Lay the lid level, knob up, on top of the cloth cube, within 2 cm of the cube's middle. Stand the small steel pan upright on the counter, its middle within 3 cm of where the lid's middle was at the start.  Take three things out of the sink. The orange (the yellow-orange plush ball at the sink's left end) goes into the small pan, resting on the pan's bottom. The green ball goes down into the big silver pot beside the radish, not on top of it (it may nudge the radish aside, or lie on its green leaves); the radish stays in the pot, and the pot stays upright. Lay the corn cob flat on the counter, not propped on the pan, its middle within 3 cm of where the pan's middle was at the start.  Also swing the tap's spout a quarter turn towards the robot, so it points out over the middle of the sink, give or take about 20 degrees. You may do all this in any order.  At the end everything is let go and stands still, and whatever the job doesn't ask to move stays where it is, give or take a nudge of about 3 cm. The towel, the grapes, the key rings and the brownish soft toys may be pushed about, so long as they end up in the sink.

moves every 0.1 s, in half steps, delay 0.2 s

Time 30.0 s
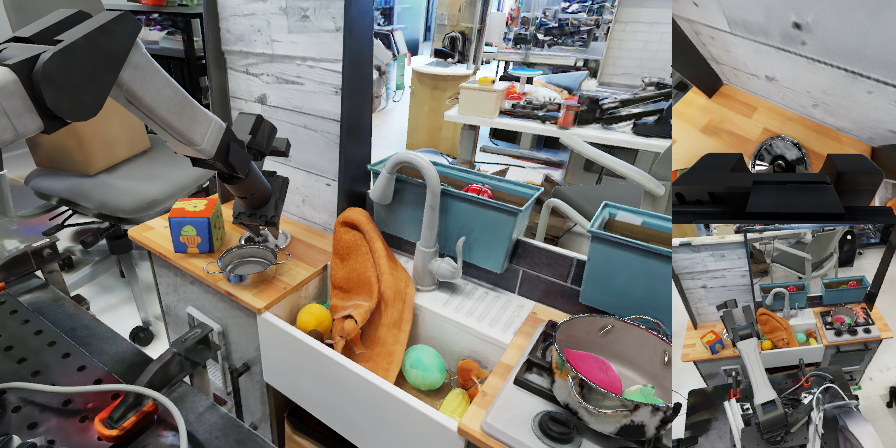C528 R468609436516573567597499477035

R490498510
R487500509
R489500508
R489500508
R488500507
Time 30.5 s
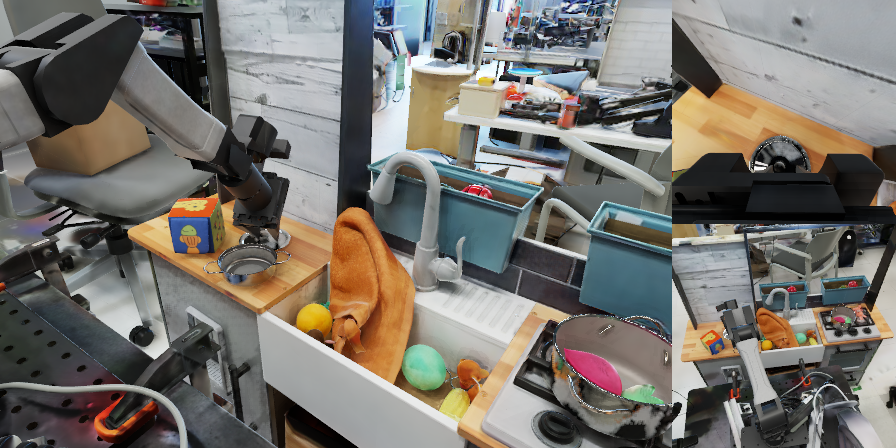C528 R468609436517572567597499477035

R489502504
R494502501
hold
R503504496
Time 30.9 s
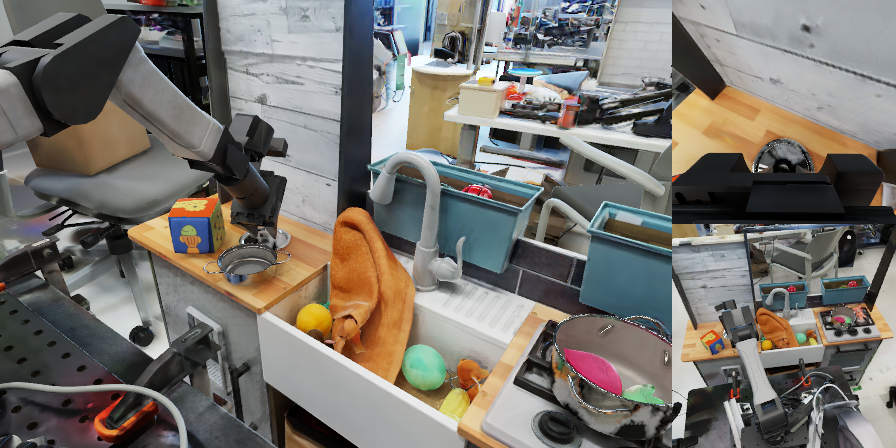C528 R467609437516572568597500477035

R503502496
R503504496
R503502496
R503502496
R503502496
R503502496
R501502497
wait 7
R501502497500500500465
R501502497500500500465
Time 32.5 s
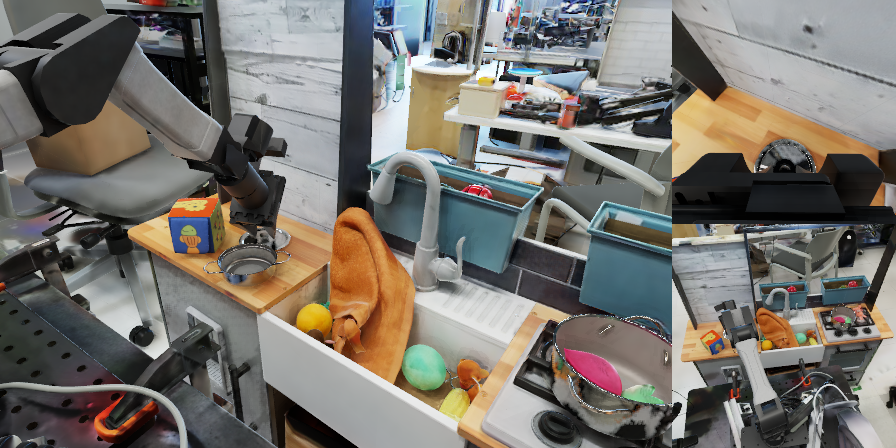C528 R466609438516571568597500477035

R499502498500500500480
R499502498500500500485
R499502498499500498485
R499502498497500499485
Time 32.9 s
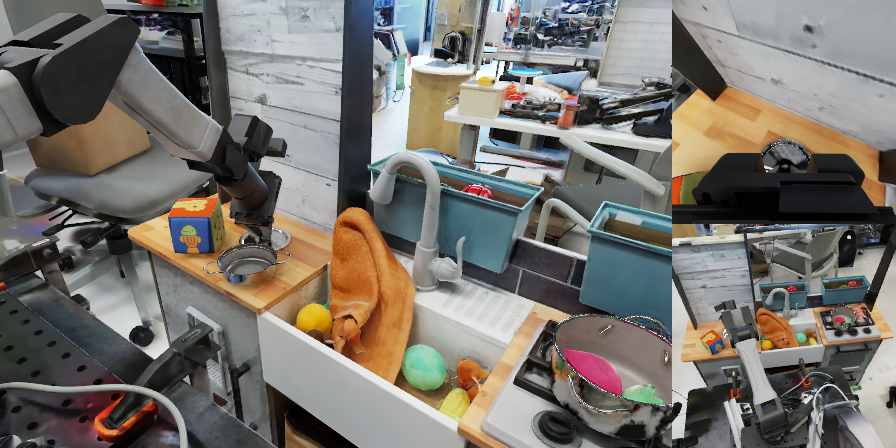C528 R466609438516571568597500477015

R506454511505500497490
R514408522511500494490
R505402509505500497490
R500394500502500499490
R504358507505500497490
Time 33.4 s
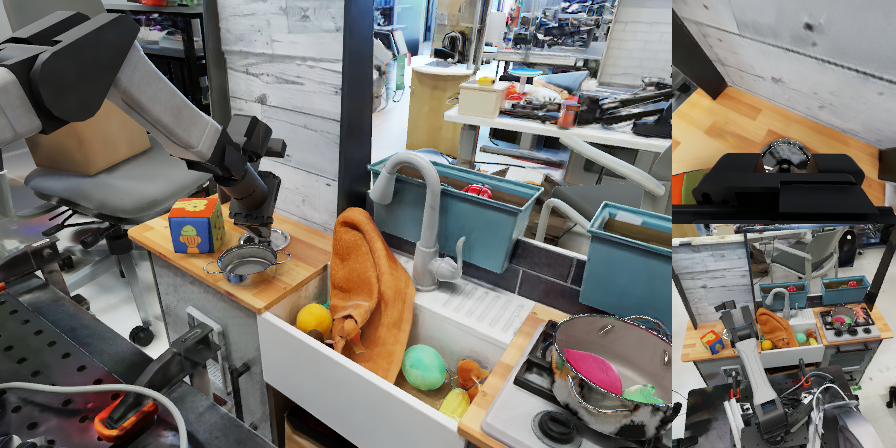C528 R466609436516572567597500477015

R508326519511500494490
R513338532516500491490
R508324532518500490490
R495320516514500492490
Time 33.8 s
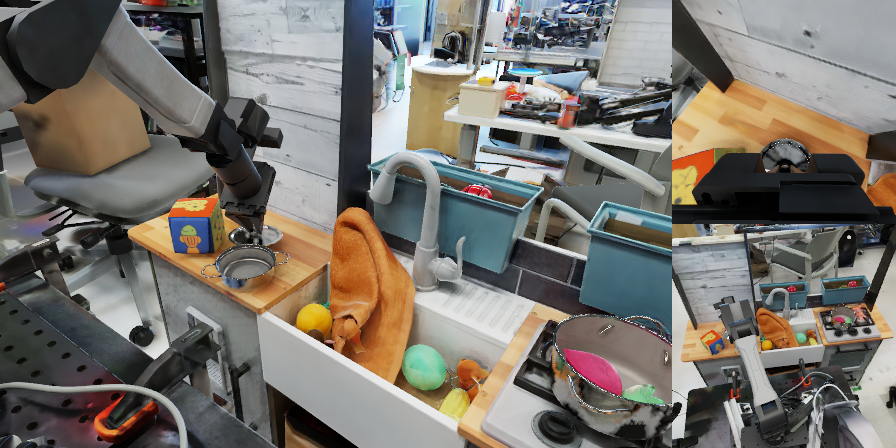C528 R464601432513577563597502477015

R494354510511500494490
R471352514517500493490
R443354508519500492490
R420382503517500493490
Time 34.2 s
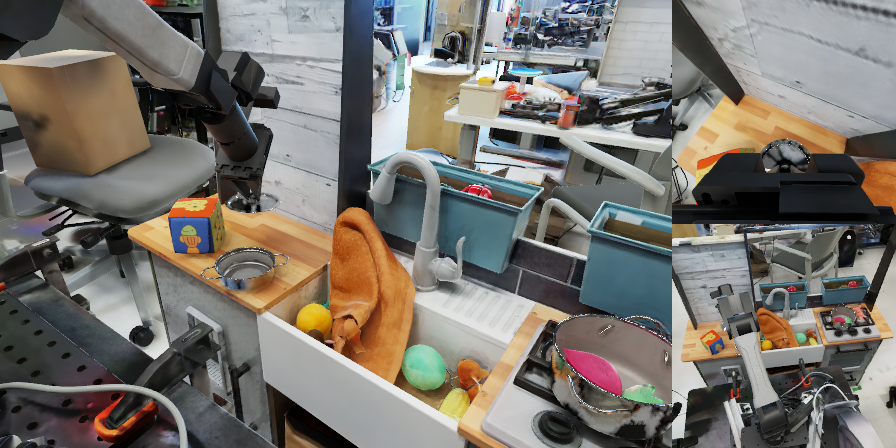C528 R464586431514576563597501477015

R413400511518500495490
R413422509516500496490
R444436506511504496490
R461462508508504498490
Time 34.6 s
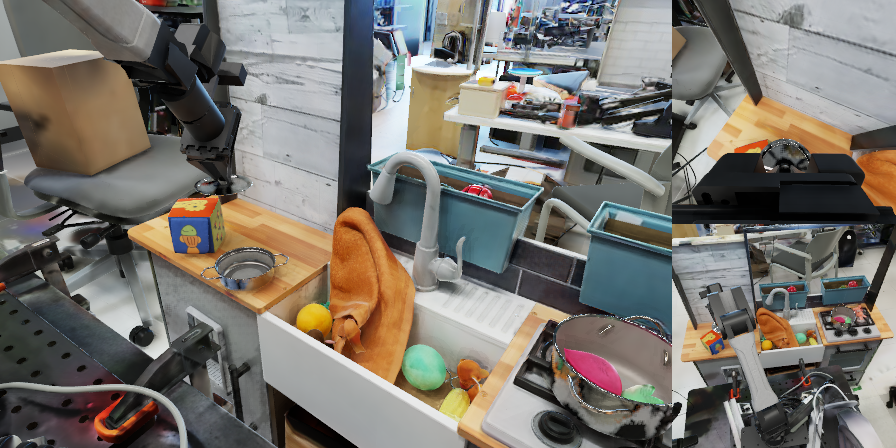C528 R450577429514574566598500479015

R471474514510506497490
R475480516510504497490
R473486513506504499490
R479480516506502499490
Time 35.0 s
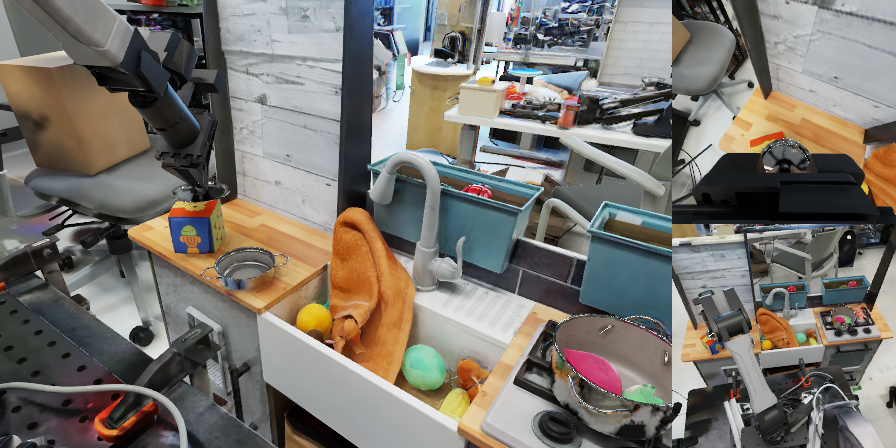C528 R442579427514575565598500479015

R482478526508502498490
R488480532510502497490
R488482536510502497490
R489486538508502498490
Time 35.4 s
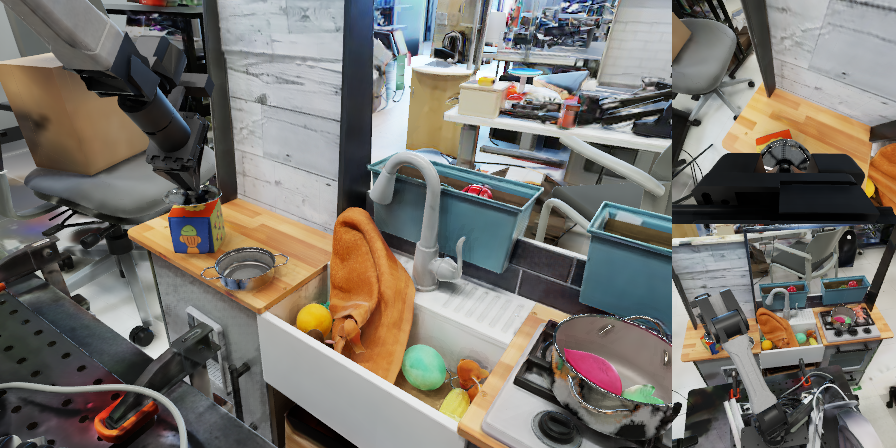C528 R438581427514575564598500478015

R490484540508500498490
R493476545512500498490
R494470547512500498490
R494470547512502498490
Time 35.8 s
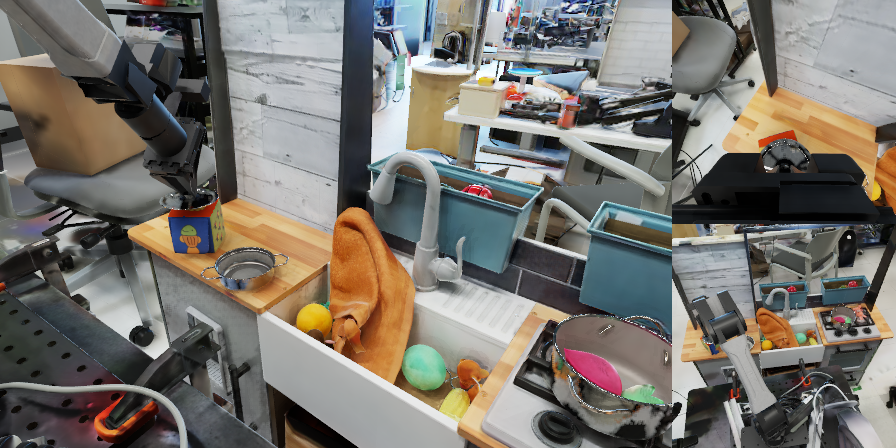C528 R436583429515575564597500478015

R495468541512502498490
R497468536511500499490
R499468532510500497490
R499468532510500497490
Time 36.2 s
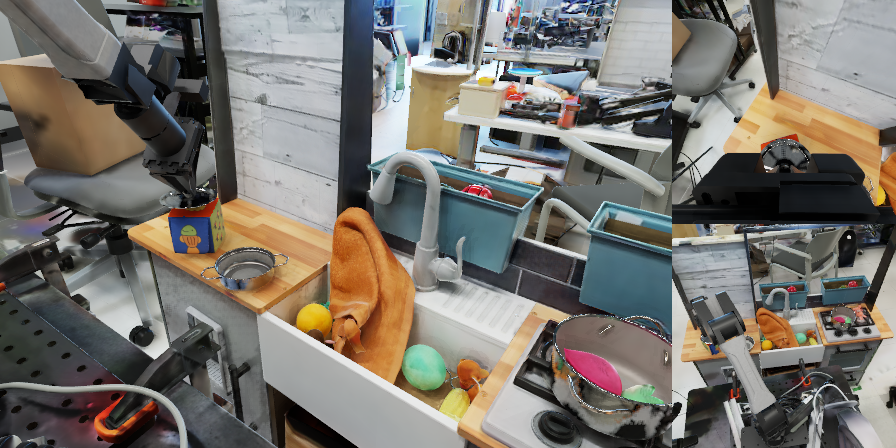C528 R435584431515575565597500477015

R500468530510500497490
R498470530511500499490
R498472526508500498490
R500482516506500499490
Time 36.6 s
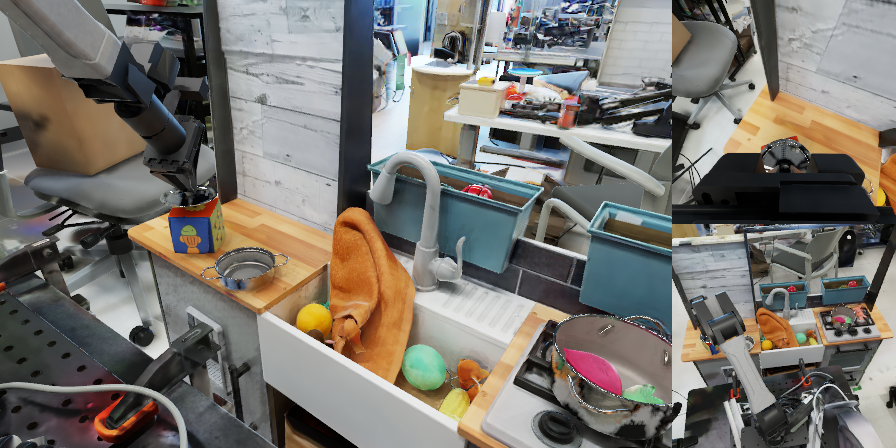C528 R435583432515574566597500477015

R499490507
hold
hold
hold
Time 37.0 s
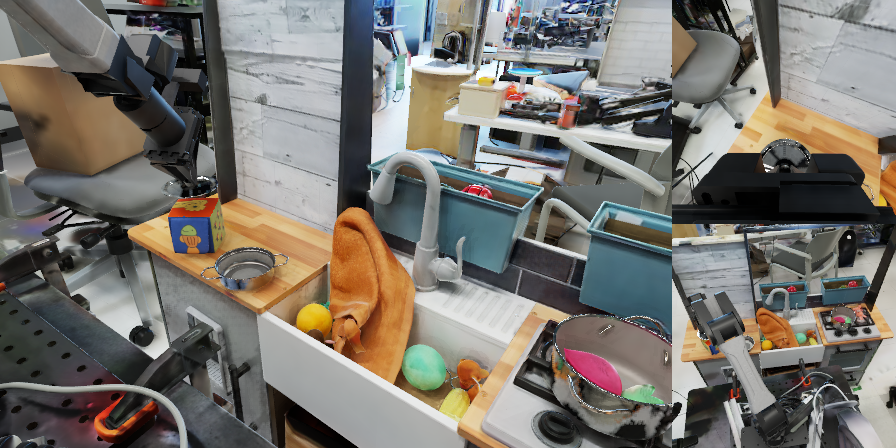C528 R435580435516572568597500477015

R501508502
R502516504
R502528504
R501538502
R500536500
R501528502
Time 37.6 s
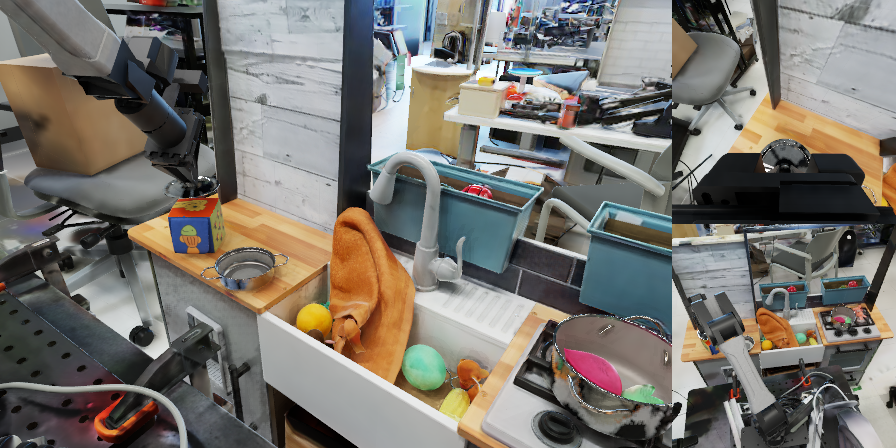C528 R435582436516571569597500477015

R502520504
R502520504
R502520504
R501522502
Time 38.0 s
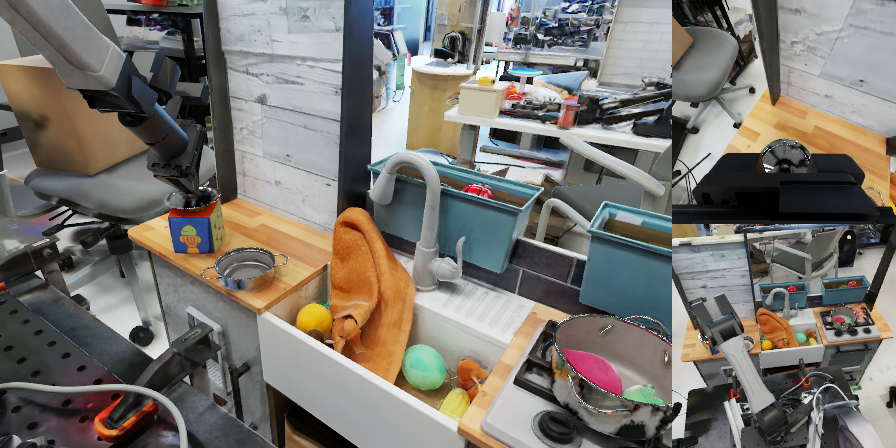C528 R435586436516571568597500477015

R501516502
R501510502
R502504504
R502504504
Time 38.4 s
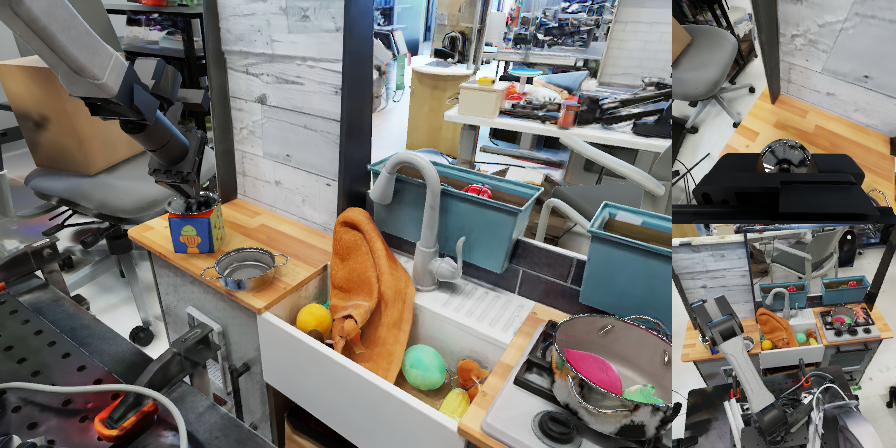C528 R435588435516572568597500477015

R502504504
R501504502
R500504500
hold
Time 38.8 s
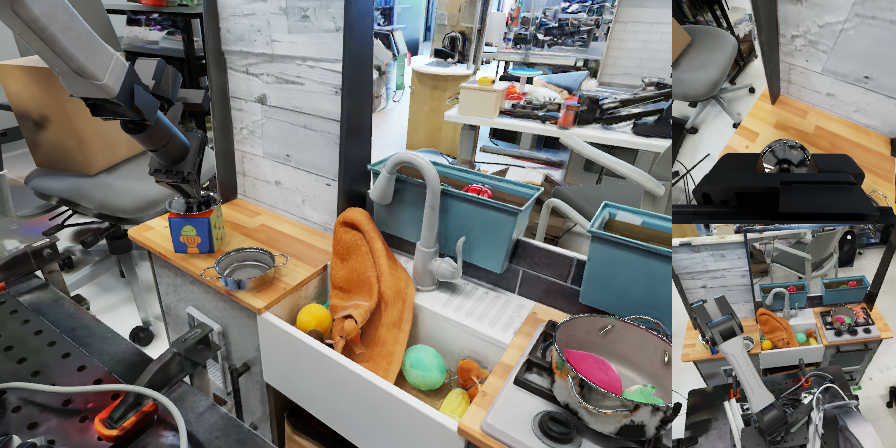C528 R435589436516571568597500477015

hold
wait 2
R500500500500500500521
R500500500500500500521
R500500500500500500520
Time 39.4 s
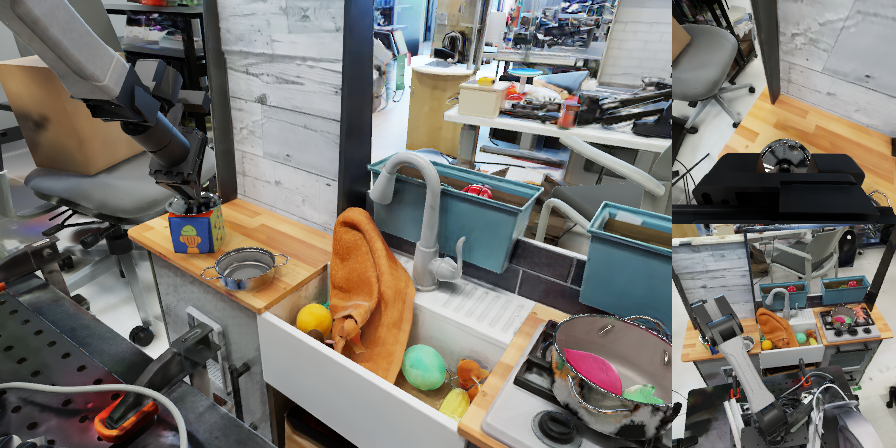C528 R435589436516571568597500477015

hold
hold
hold
hold
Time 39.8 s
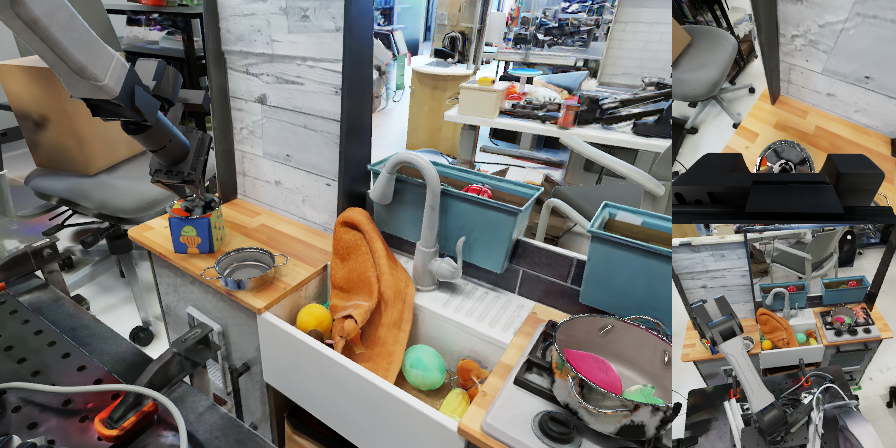C528 R435589436516571568597500477035

hold
R501456506504500500500
R503412514510500497500
R503394510510500497500
R504372511511500499500
R514382488511504499500
R525408462507506501500
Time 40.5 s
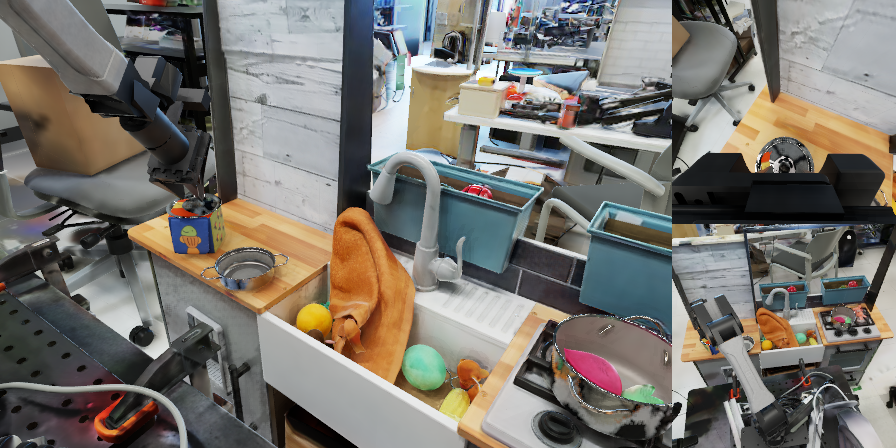C528 R435587435516573567597500477035

R522442456503506501500
R534468441503516505500
R545476428503524510500
R546472425504528511500
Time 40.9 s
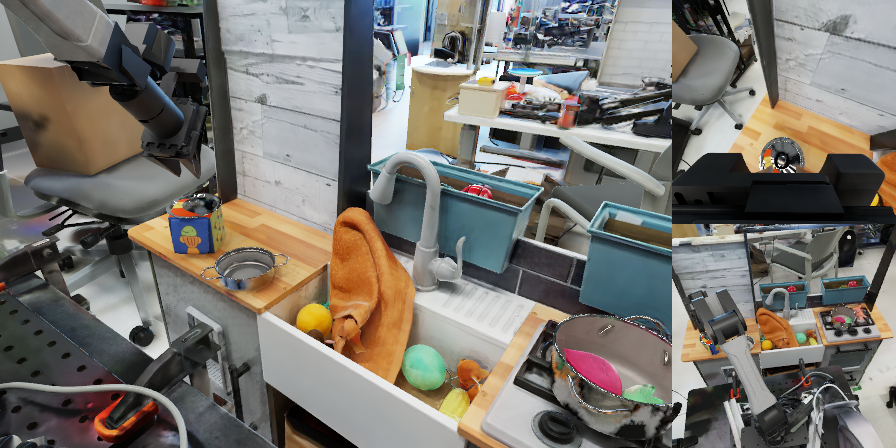C528 R436576433517571568597500476035

R552462428508532511500
R553462430510534510500
R547468428508534511500
R550478425507534512494
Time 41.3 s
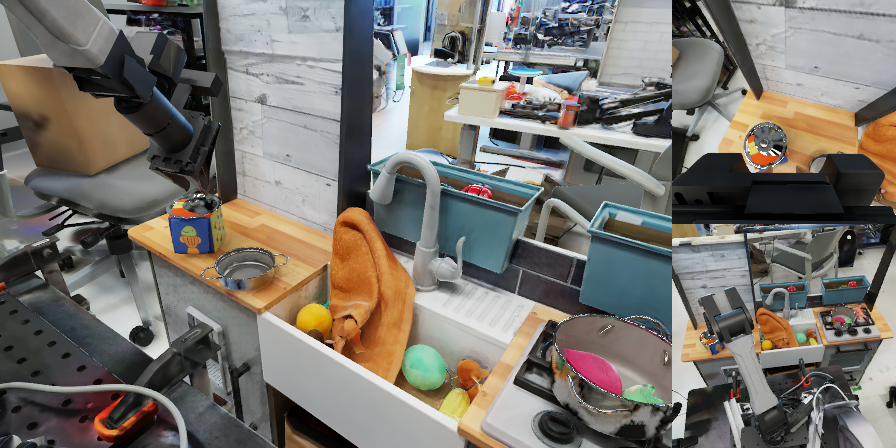C528 R442579421521573565593505464035

R551486422505536513494
R549486427507534512500
R550490429506534511500
R548496430506534511500
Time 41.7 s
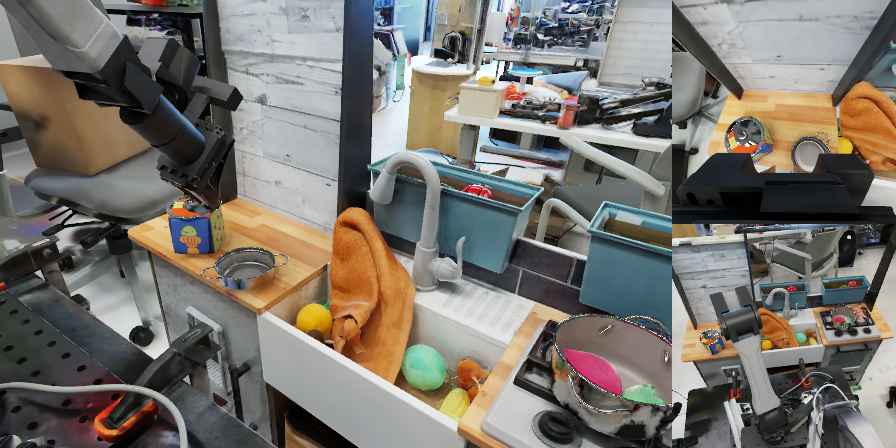C528 R451580409528574561584512447028

R548500433506534511500
R540516439502530512500
R530524447500526512500
R522530456499520510500
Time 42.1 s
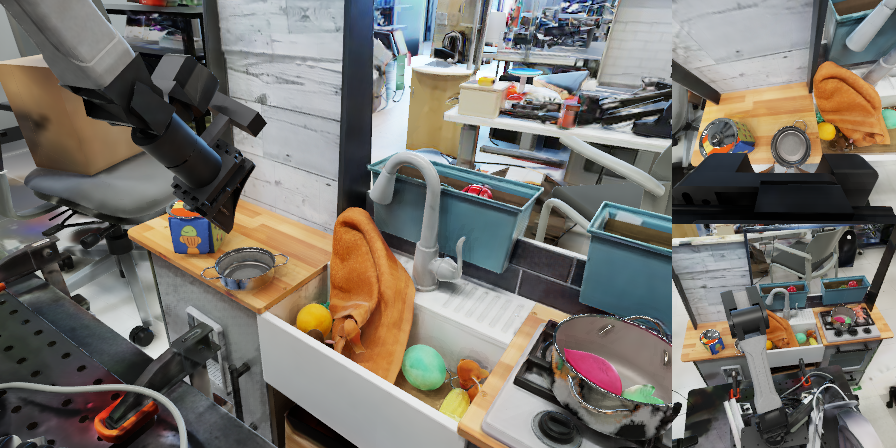C528 R459584398534576556573517433030

R512542455494516510500
R502540458491512509500
R505534472495510507500
R511522487498510505500
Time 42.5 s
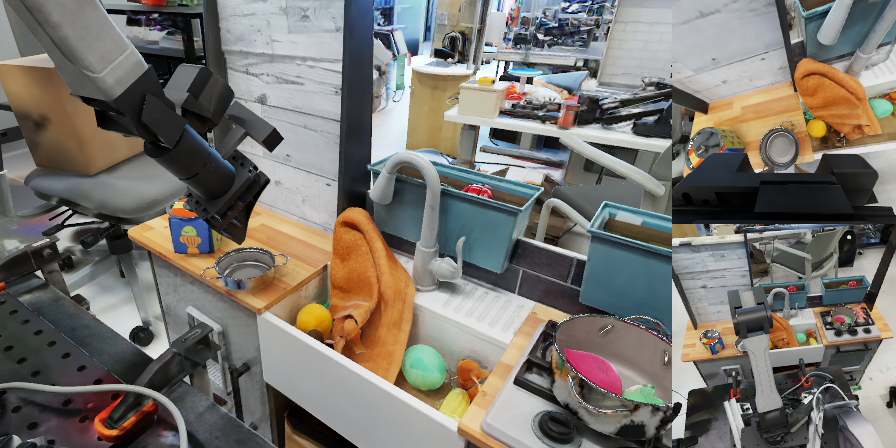C528 R463585395537575554566520427030

R518518495500510504500
R522512499501510502500
R524502507504508500500
R524498507504508500500
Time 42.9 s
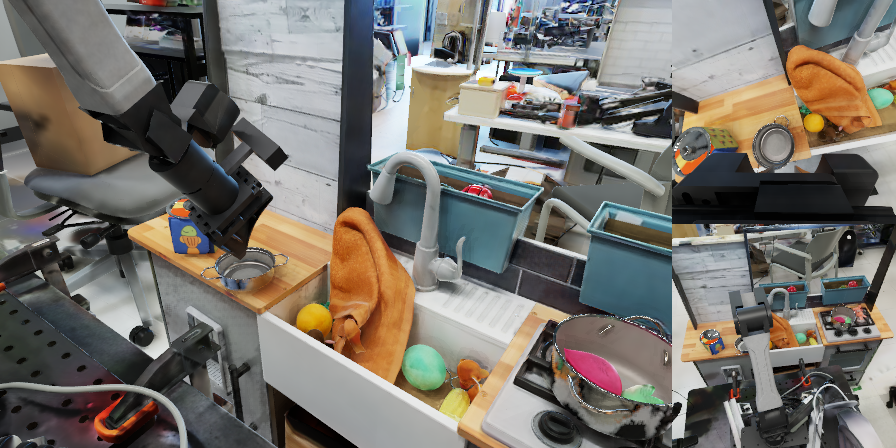C528 R464591393537578551562520424030

R524500507504508500500
R523502505503508501500
R519502501503506501500
R513500500
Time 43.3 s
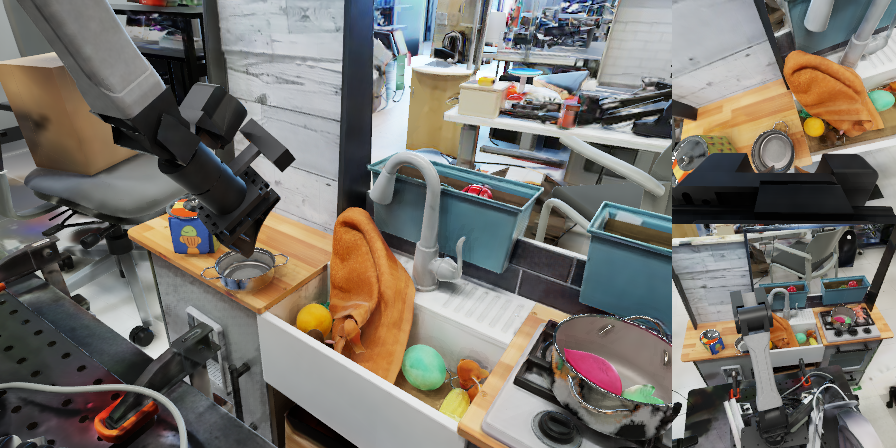C528 R466591395538577552560522423030

R511500496
R509498495
R509498495
R509498495
R507498496
R504498498
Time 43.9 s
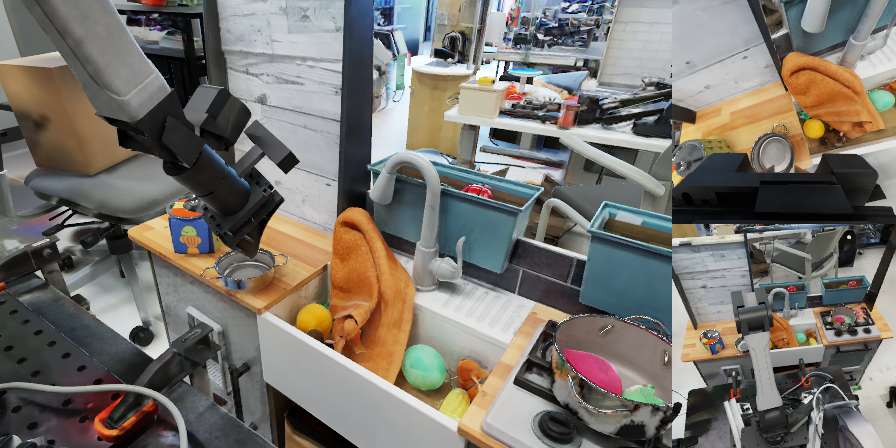C528 R467592395539576552559523422030

hold
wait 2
R505510504
R511520508
R514542508
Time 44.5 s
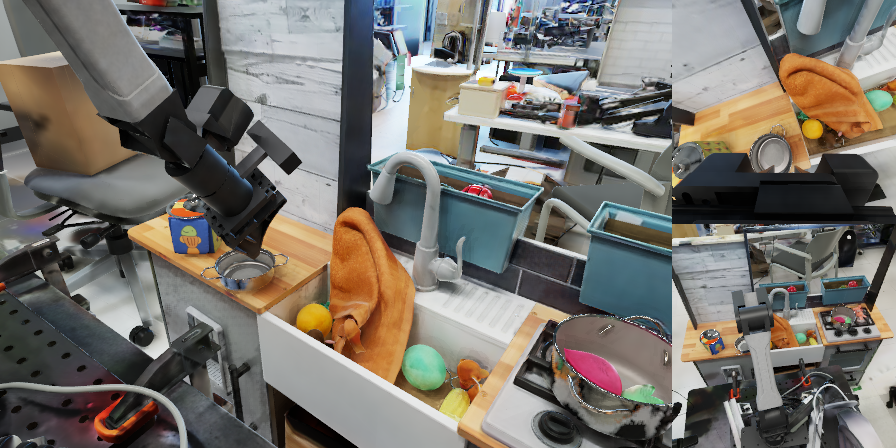C528 R468592395539576552558523422030

R509556504
R504558500
R499550498
R500536500
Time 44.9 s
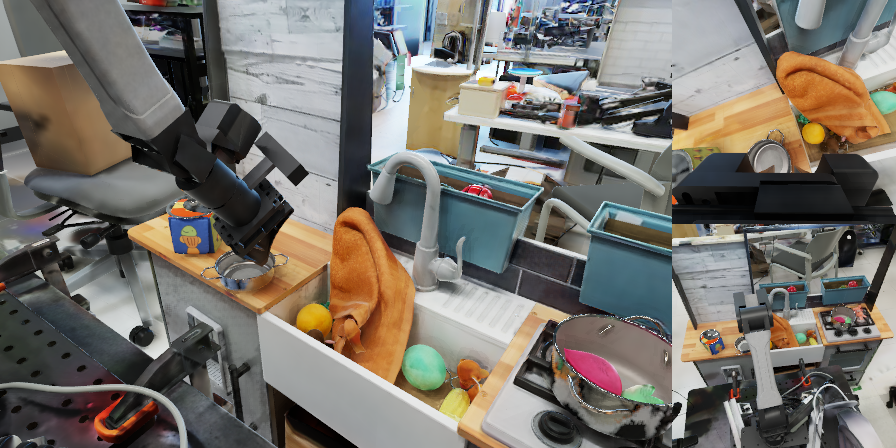C528 R471596397540575552558523422030

R501526502
R501518502
R500518500
R500520500
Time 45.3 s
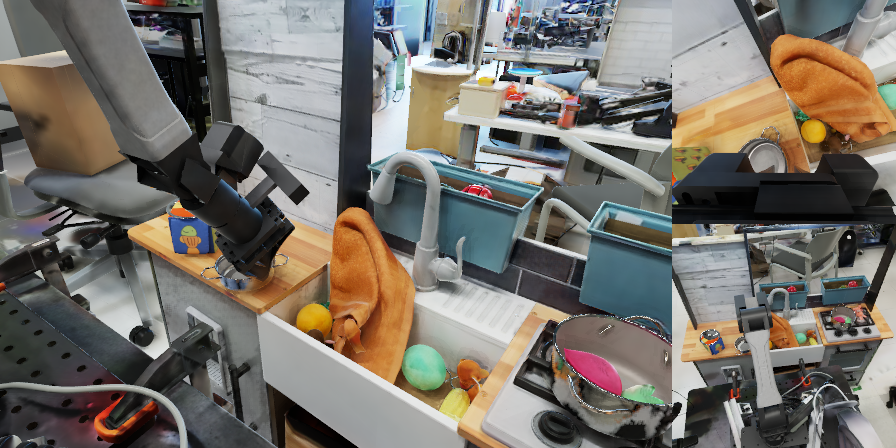C528 R471603397540576551557523421030

R499522498
R498524496
R498524496
R499516498
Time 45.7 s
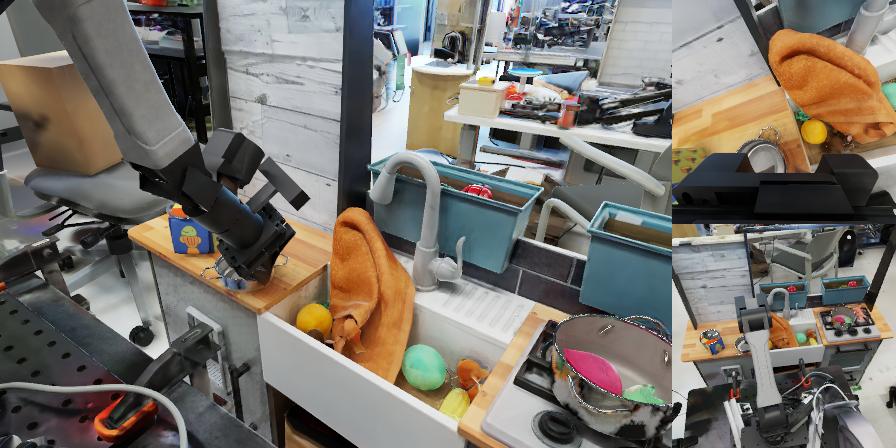C528 R471606397540576552558523422030

R499510498
R500506500
R500504500
R500506500
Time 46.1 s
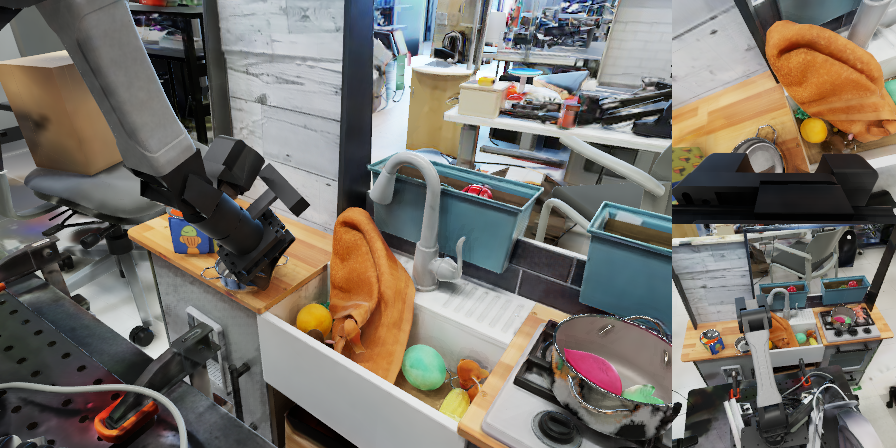C528 R471607397540576551557523421030

R499506498
R499506498
R499504498
hold
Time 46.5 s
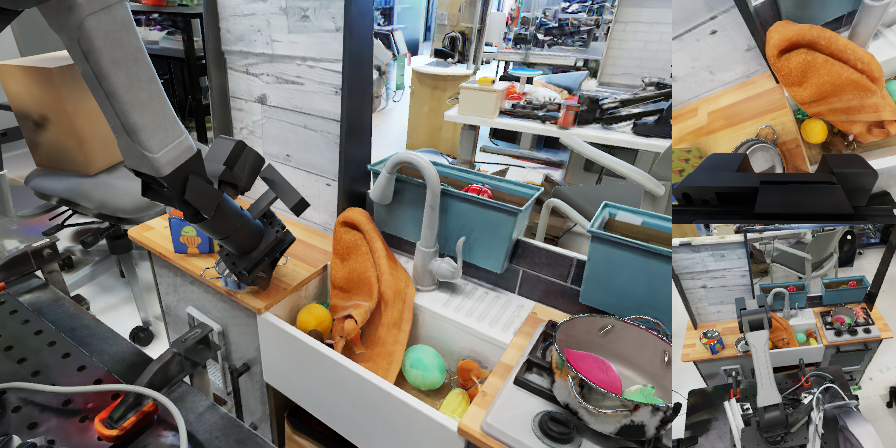C528 R471608397540576551557523421030

hold
hold
R500500500499500498471
R500500500499500498471
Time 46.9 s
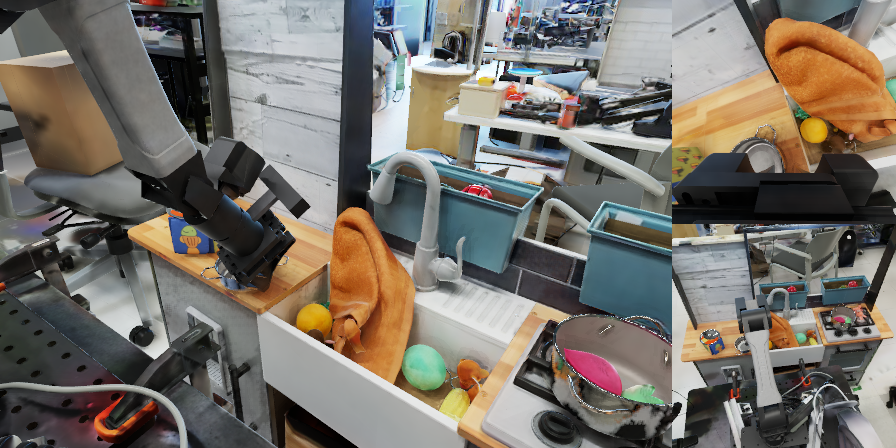C528 R471608397540576551557523421030

R499500498500500500486
hold
hold
hold
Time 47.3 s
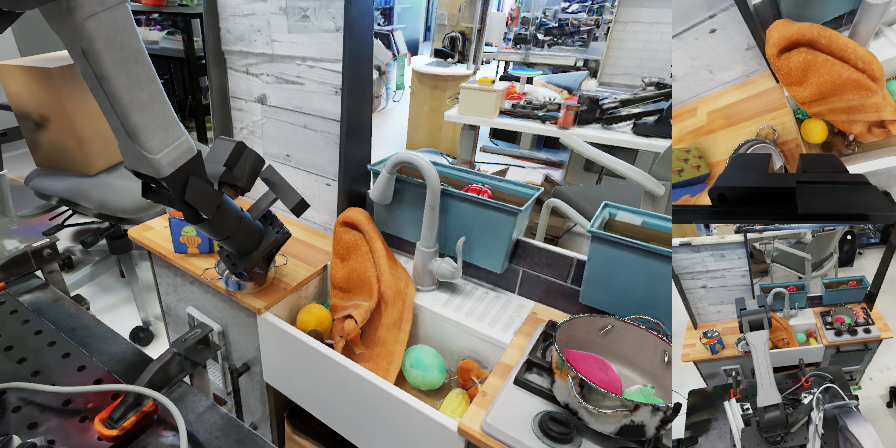C528 R471608397540576551558523422004

R505464504501500497496
R508428511504500495496
R501414502504500498496
R495402496504500498496
R504378520509502495496
R512366543512506493496
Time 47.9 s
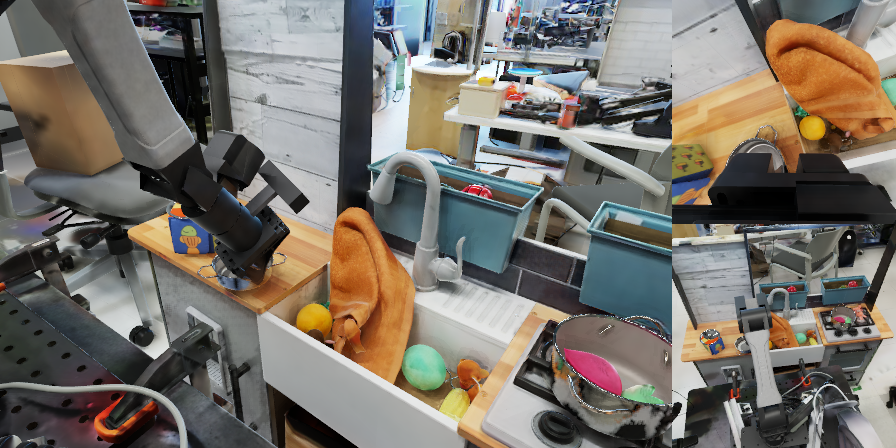C528 R470605395539578550557522421004

R510400560507518496496
R510430577502528499496
R511442594504534498496
R514458600508536498496
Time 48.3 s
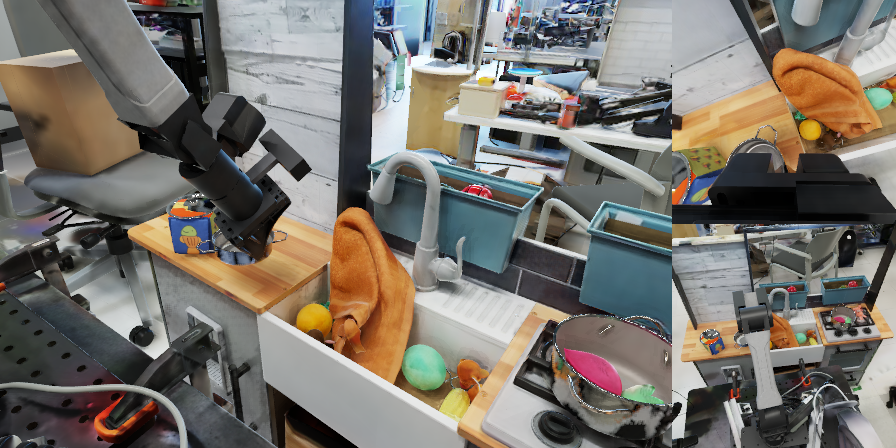C528 R471594398540579546554520418004

R515478585506536499496
R516508571503538501496
R518522566503536501496
R517524561504534500496
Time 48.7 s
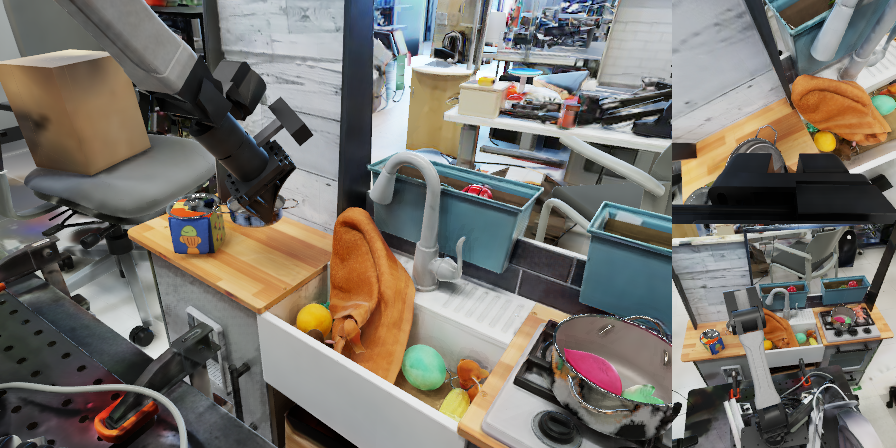C528 R473588413547579540543520412004

R509512541506524499496
R507508533505520497496
R505508527505518497496
R505512529506516499496
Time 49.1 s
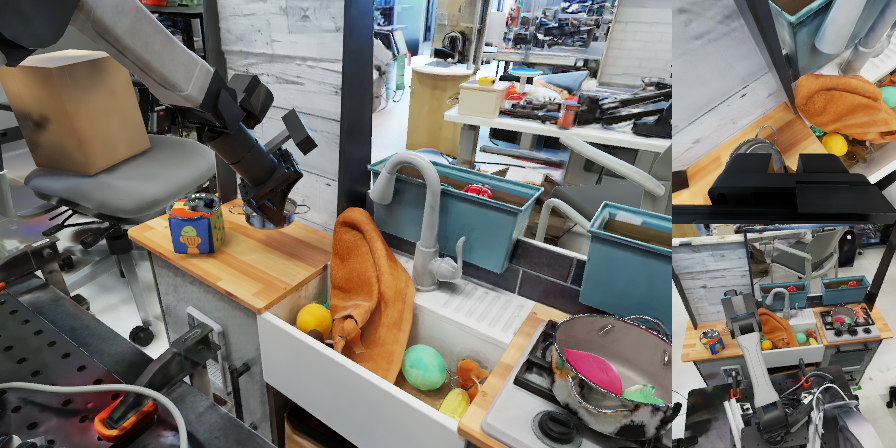C528 R476594420552579533531519407004

R498516522503512501496
R496514518503510501496
R496508518503510501496
R494504519503508501496
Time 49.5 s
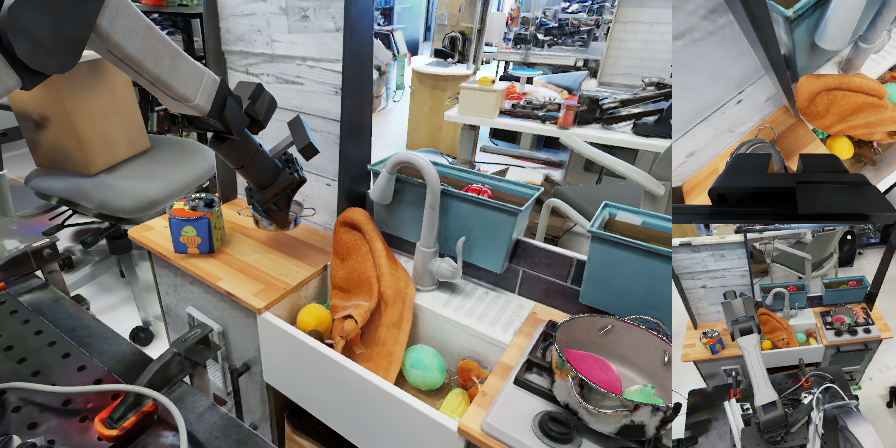C528 R478597423554578531525520405004

R493496517504506498496
R492494514504504498496
R493490517506504499496
R495486521508504498496
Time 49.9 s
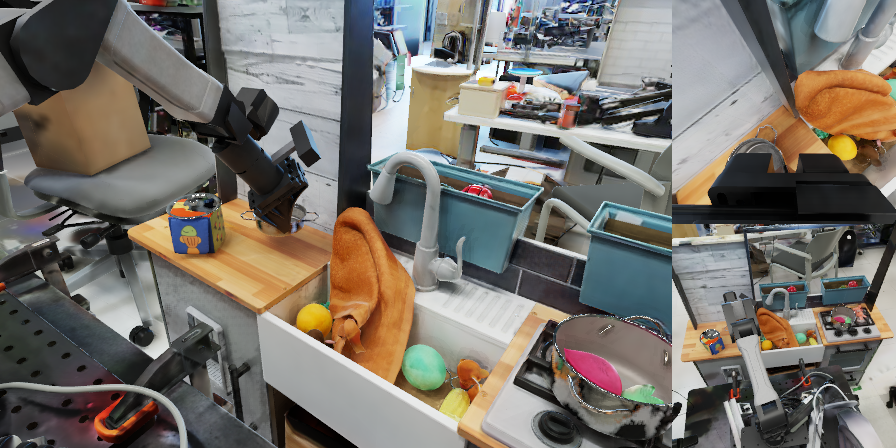C528 R479599424555578529523519405004

R496486523508504498496
R498486522508502498496
R495488521508502498496
R493490517506502499496
